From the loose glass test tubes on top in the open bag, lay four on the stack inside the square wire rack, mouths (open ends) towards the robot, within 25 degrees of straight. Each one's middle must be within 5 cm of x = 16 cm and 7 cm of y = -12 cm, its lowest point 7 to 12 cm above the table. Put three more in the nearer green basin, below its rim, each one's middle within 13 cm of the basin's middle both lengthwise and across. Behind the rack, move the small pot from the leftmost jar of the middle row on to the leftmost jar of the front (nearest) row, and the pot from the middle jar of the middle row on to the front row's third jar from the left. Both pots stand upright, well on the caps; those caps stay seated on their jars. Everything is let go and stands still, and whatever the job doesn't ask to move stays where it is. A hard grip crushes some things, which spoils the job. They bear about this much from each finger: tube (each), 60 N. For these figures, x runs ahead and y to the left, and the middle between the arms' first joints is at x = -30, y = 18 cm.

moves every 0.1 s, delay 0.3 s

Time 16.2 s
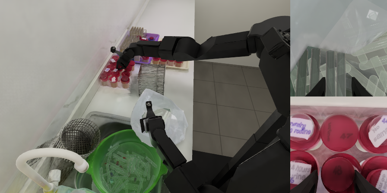C547 R456674478443581511520500598044e554615448 L504683375489579560598500518031e538646272

R500500500500500500493 L499499500501500500493
R500501500500500500493 L499500499500500500493
R500501500500500500493 L499500499500500500493
R500493500 L499490500
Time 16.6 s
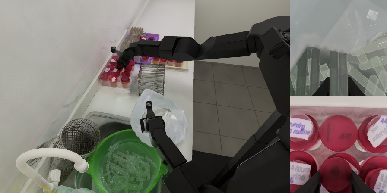C547 R456673478443582512520500598035e555616448 L504683375489579561598500518021e538646272

R501485500 L499479500
R507479501500496502490 L504461504502504501490
R516475505500494503490 L509447508504508501490
R530481516501492503504 L517441513507517502504
R535486515500489504500 L525443515508525502500
R531496512500491503490 L528460514508529502500
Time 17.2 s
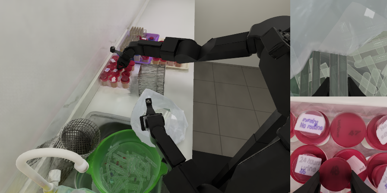C547 R460670476446584508515500599035e560620450 L506674375494580560599497514021e534643273

R524501510501493503490 L529475514508531501490
R511505504500496503504 L525489512505527499490
R502507504 L518494512503522499504
R499507503500501501490 L514494510503515498500
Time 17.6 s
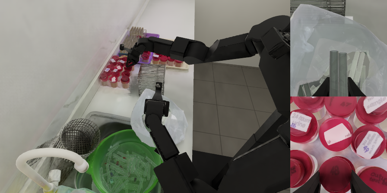C547 R473671479445583500500500600035e572625456 L518655381521571567596499471021e526636276

R502510504 L509496508502510499500
R501506502500500499504 L507499504501505499500
R501503502 L503500504
R501502502500500499490 L503499502
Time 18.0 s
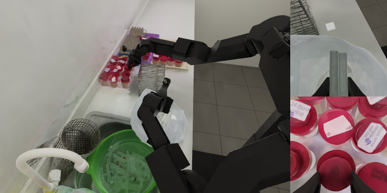C547 R473673480442582500499500600035e575626457 L524653384538568563586500448021e521631281

R501503502 L503499502500501499490
R501503501500500499504 L503499502500501499504
R501503501 L503499502
R501502501500501500490 L502499502
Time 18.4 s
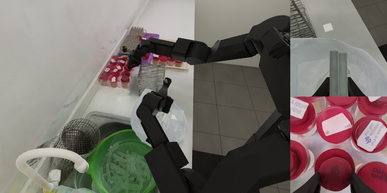C547 R473674480442582500499500600035e574626457 L524653384538568562585500448021e521630282

R501502501
R501501500500500500504
L500499500500500500490
R500501500500500500490
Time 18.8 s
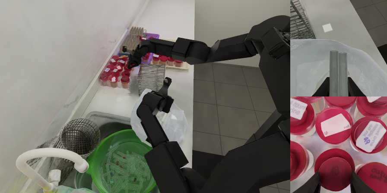C547 R473674481442582500499500600035e574626457 L525653384539568562585500447021e521630282

L500500500500500500504
R501501500500500500519
R501501501500500500519
R501501500500500500513
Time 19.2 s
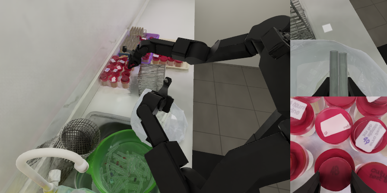C547 R473674481442582500499500600035e574626457 L525652384539568562585500447021e521630282

hold
L500500500500500500490
hold
L500500500500500500504
